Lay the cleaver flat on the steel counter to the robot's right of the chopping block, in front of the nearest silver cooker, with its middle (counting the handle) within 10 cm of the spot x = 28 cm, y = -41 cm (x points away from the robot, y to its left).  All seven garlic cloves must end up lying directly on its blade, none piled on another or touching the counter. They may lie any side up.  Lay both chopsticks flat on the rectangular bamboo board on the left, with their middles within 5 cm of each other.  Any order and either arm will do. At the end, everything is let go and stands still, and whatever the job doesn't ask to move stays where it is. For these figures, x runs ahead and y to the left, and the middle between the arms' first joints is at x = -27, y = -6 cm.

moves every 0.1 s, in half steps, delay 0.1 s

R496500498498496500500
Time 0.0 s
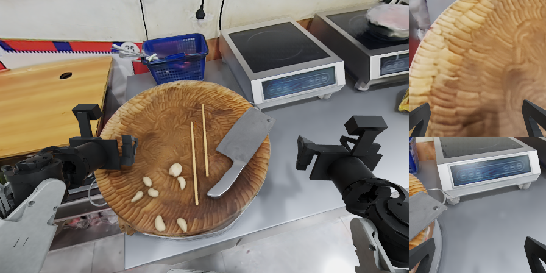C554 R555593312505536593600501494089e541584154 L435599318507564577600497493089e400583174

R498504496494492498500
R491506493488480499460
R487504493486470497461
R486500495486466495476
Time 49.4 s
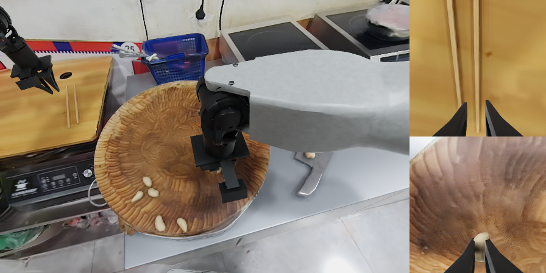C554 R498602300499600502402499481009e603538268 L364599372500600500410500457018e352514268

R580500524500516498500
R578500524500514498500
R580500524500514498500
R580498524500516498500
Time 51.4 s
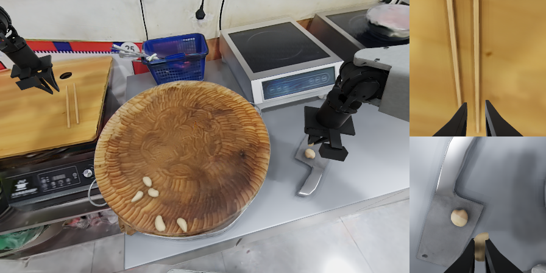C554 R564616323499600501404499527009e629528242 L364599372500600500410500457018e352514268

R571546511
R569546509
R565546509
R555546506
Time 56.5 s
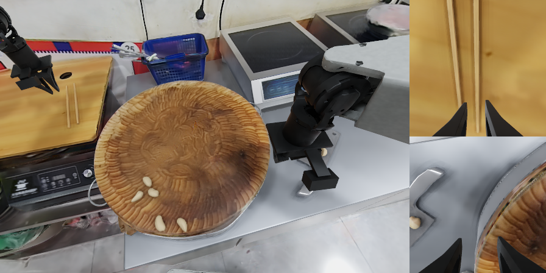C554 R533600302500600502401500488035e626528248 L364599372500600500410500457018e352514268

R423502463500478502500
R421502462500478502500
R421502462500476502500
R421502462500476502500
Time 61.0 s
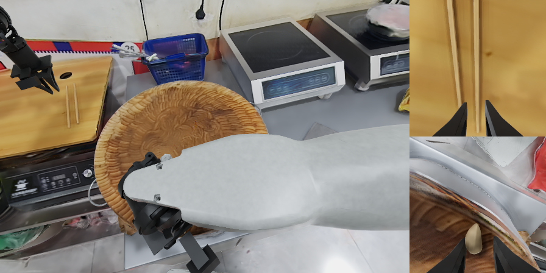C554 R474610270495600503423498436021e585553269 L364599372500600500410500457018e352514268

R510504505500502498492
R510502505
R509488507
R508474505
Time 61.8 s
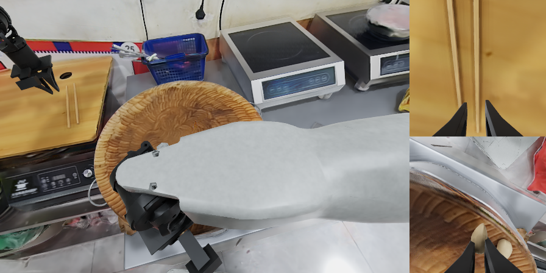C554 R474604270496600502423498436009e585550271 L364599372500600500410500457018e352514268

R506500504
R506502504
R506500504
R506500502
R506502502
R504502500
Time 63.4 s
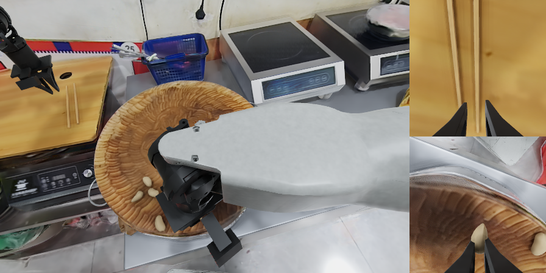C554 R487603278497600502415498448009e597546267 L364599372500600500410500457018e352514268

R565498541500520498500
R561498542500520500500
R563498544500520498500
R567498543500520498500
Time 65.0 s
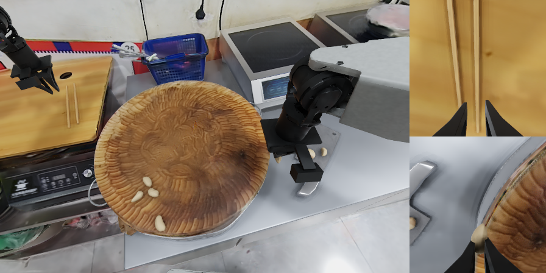C554 R536603309500600501400500499009e624530249 L364599372500600500410500457018e352514268

R561510542500520500500
R561516542498520500500
R563520542498520500500
R559526538500520500500
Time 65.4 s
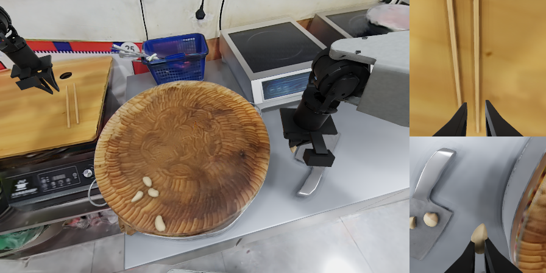C554 R546606316500600501401500510009e626528247 L364599372500600500410500457018e352514268

R557530536500520500500
R555538534498520500500e497516490
R554544530498518498500e495520490
R550548526498510500500
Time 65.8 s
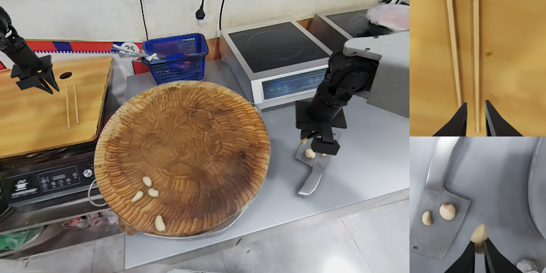C554 R557610325500600501403500524009e627529245 L364599372500600500410500457018e352514268

R542548527
R544548529
R544546531
R534546530
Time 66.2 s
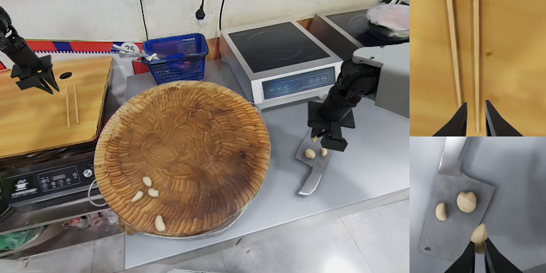C554 R571620331500600501404500529009e626531245 L364599372500600500410500457018e352514268

R526546528
R518546523
R513546519
R501544510
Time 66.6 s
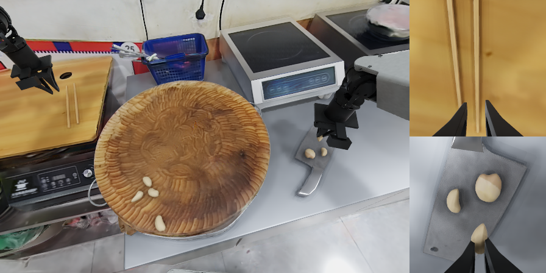C554 R578628337500600501404500529009e624533246 L364599372500600500410500457018e352514268

R490544505
R484536501
R482532499e487504517
R482522501e491498517
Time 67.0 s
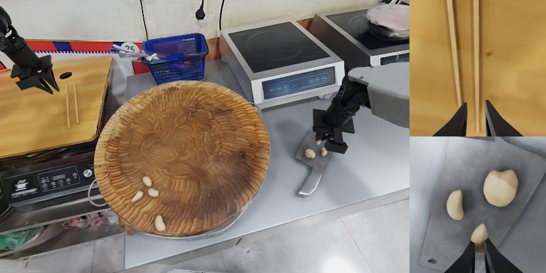C554 R579635336500600500404500528009e623535247 L364599372500600500410500457018e352514268

R486510505
R483494517502498502517
R483494515502498502517
R483498509502498502511
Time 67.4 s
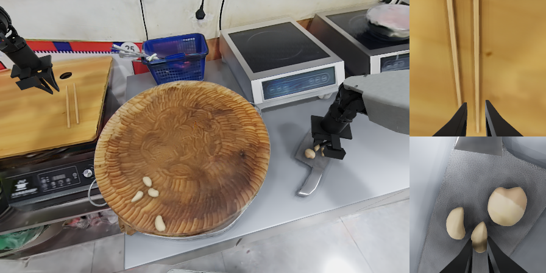C554 R579637335501600499404501528024e622535248 L364599372500600500410500457018e352514268

R482498507
R484490505e499488512
R486480505e503482512
R485446511
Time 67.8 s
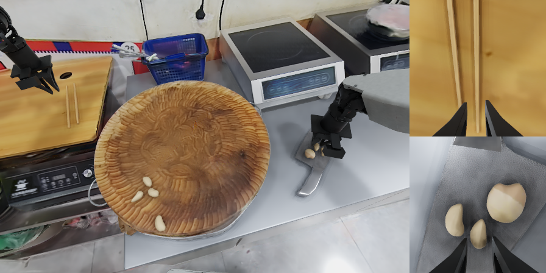C554 R579637335501600500404501527024e622534248 L364599372500600500410500457018e352514268

R487426509
R489424509
R494436504
R496466500
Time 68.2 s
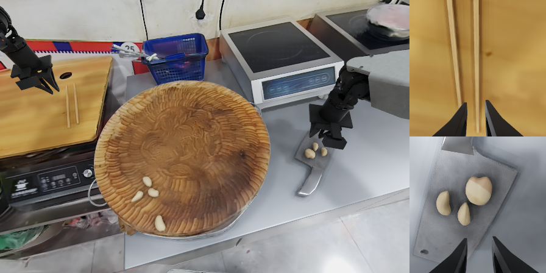C554 R574623337500600501404500527024e624529249 L364599372500600500410500457018e352514268

R498488500
hold
R504500498
hold
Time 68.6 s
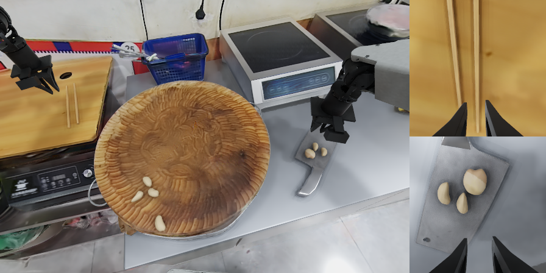C554 R573621337500600501404499527024e625528249 L364599372500600500410500457018e352514268

R502500498
R502500498
hold
R504500498
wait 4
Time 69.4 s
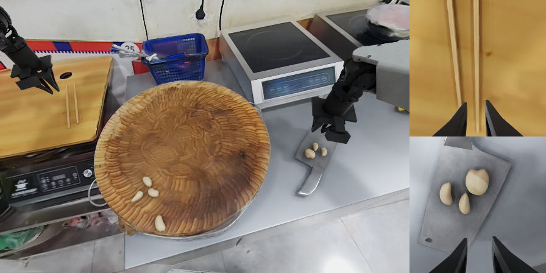C554 R574621337500600501404499527024e625528249 L364599372500600500410500457018e352514268

R483486491
R467472482
R440450468
R427434461
R425430461502494500514
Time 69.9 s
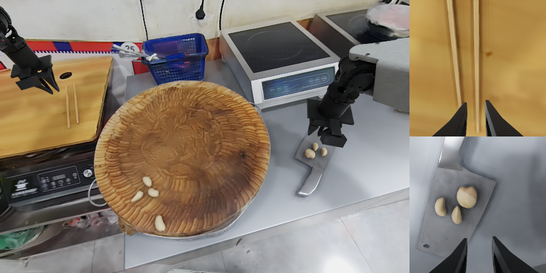C554 R564615329500600499404501527024e626526248 L364599372500600500410500457018e352514268

R432436469502490500514
R440450470502486502507
R442460472502486502500
R442470468502486500500
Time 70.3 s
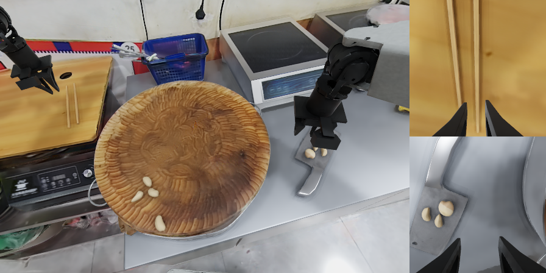C554 R552605322500600500402500519037e627524249 L364599372500600500410500457018e352514268

R438474468502486500500
R430482469502484502500
R425488467502484502500
R419494464500482502500e473530520
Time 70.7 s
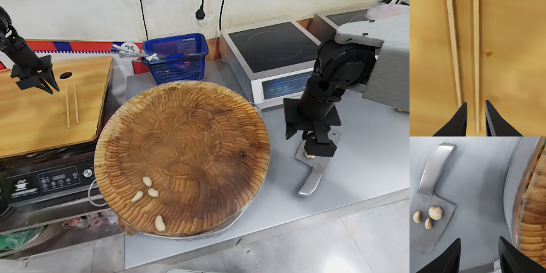C554 R542601316500600501401500512037e626525250 L364599372500600500410500457018e352514268

R419498464502482502500e471534520
R419504462500482502500
R421506458500482502500
R419502460500482502500
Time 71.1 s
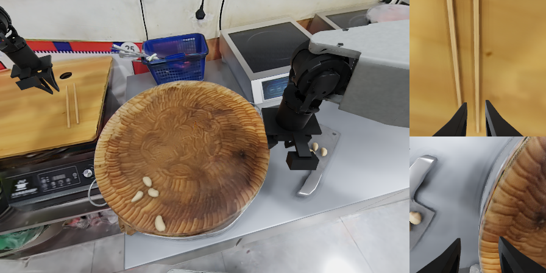C554 R529600309500600502400500501037e621529253 L364599372500600500410500457018e352514268

R419500462502484502500
R419500462502484502500
R419500460500482502500
R419500460500482502500
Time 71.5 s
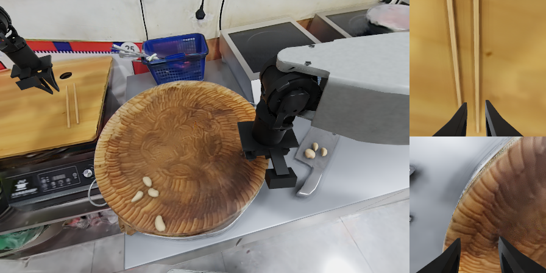C554 R518600303500600502400500493037e617533257 L364599372500600500410500457018e352514268

R419500462502482502500
R419498460502482504500
R419500458500482504500
R421500458500484502500
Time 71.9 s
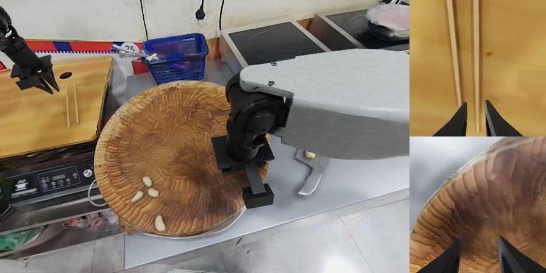C554 R505601296499600502402499482037e609537263 L364599372500600500410500457018e352514268

R421498460500484502500
R419496458500482504500
R419498460502482502500
R421498458502482502500
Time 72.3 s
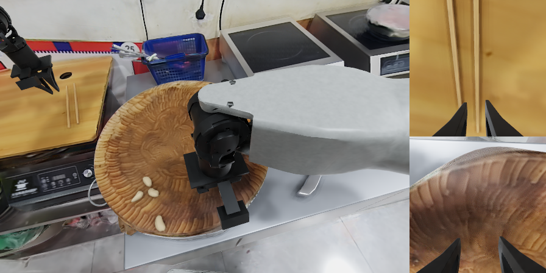C554 R491601288499600502404499471037e599542268 L364599372500600500410500457018e352514268

R419498458500482504500
R421498458500484504500
R423498461502484502500
R446496472502488502500
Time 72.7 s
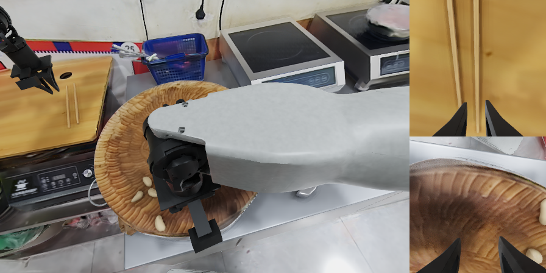C554 R480601281497600502407498463037e590545272 L364599372500600500410500457018e352514268

R452496477500492502500
R457498481500492502500
R454500479502492502500
R456498477500492502500
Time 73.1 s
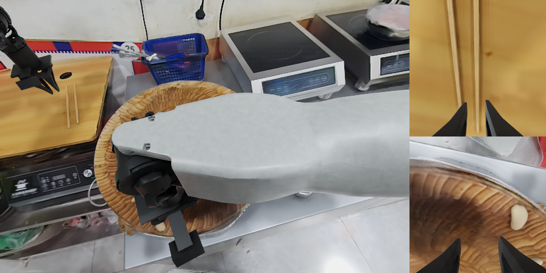C554 R472601276497600503410498457037e582548275 L364599372500600500410500457018e352514268

R464498481e467500516
R473498488e473498516
R475498490
R475494494
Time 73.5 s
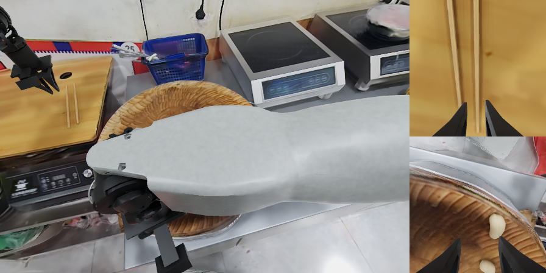C554 R468602272497600502410498456037e578549276 L364599372500600500410500457018e352514268

R473494494
R473496492
R477496492
R483496493
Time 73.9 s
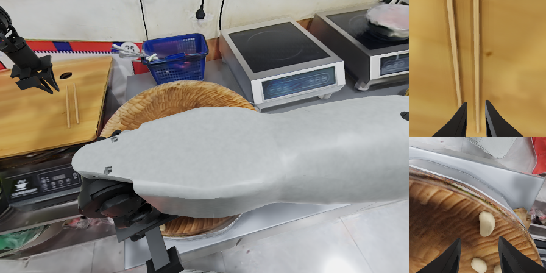C554 R465602272497600502410498456037e575549277 L364599372500600500410500457018e352514268

R488496497
R490496499
R490496499
R492498499
R496500500
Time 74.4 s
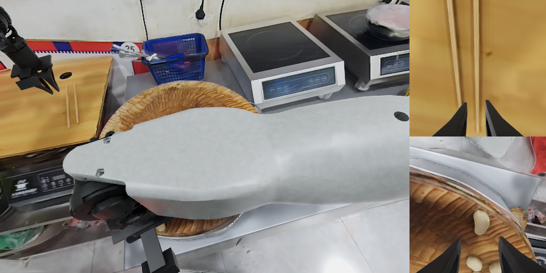C554 R464601271497600502411498455037e574550277 L364599372500600500410500457018e352514268

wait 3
R498510498
R496518498500502502500
R496532498
R500544496
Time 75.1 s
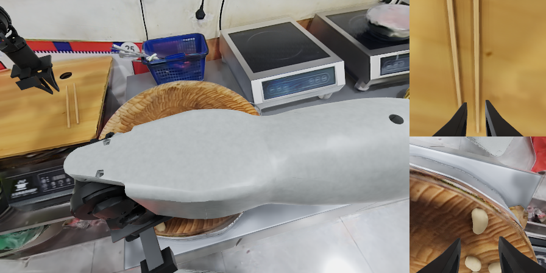C554 R463603272495600503410497456037e574551277 L364599372500600500410500457018e352514268

R504538496
R502524498
R502514500500500500493e503522480
R502510502502502500493e502522478
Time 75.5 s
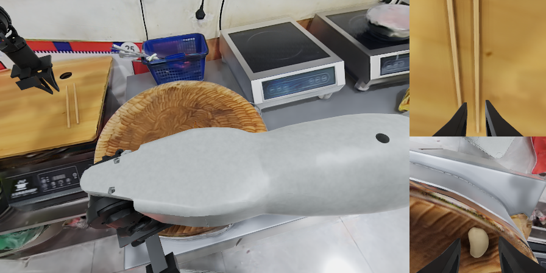C554 R463609271496600503410497456035e574553274 L364599372500600500410500457018e352514268

R504510496500502500472
R506508496498500500476
R506504502500500500490
R506504502
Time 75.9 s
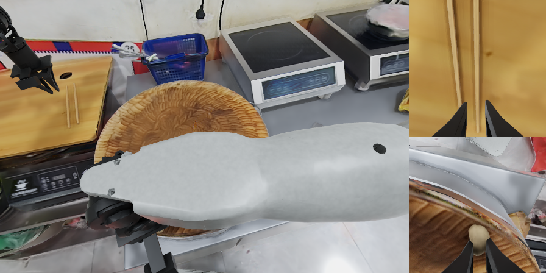C554 R462610271495600503410497457012e573555273 L364599372500600500410500457018e352514268

R506488502
R506474502
R504460502
R500452502
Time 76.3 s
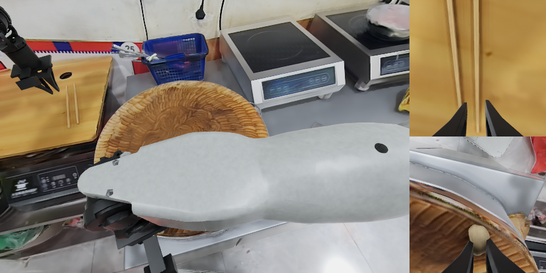C554 R463608270496600502410497456012e573555273 L364599372500600500410500457018e352514268

R501466508
R502488506
R504498502
R506502500
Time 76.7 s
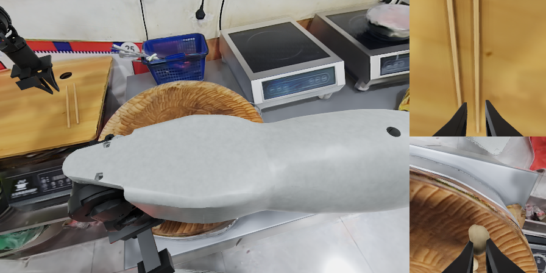C554 R462602272495600503410497457012e574553274 L364599372500600500410500457018e352514268

R504500500
R504500500
hold
R510500503500502500490
R519498509
R542500523500508498490
R563502534500514498490
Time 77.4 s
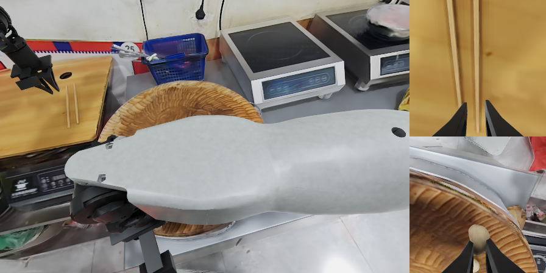C554 R465602272495600503410497457012e577552274 L364599372500600500410500457018e352514268

R573502541500516498490e570468491
R577500542500516498490e571466489
R575498545502514498490
R575500539500514498490
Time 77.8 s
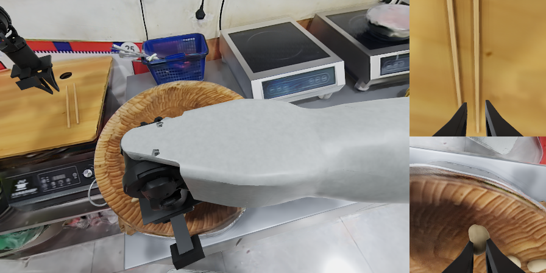C554 R478602279497600503406498466012e588547272 L364599372500600500410500457018e352514268

R575502537498514498490
R575500539500514498490
R577498542502516498490
R575498539500516498490
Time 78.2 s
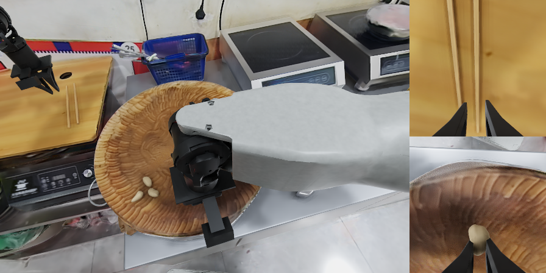C554 R490602285497600503403498474012e598544268 L364599372500600500410500457018e352514268

R575500537498514498490
R575500539500514498490
R577500541500514498490
R577500541500516498490
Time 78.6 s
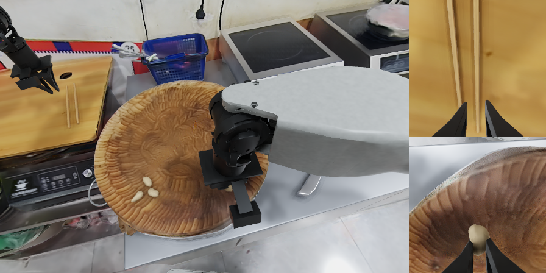C554 R504602291498600502401498483012e609538262 L364599372500600500410500457018e352514268

R579502540500516498490
R577500541500516498490
R577500539500516498490
R577500541500514498490
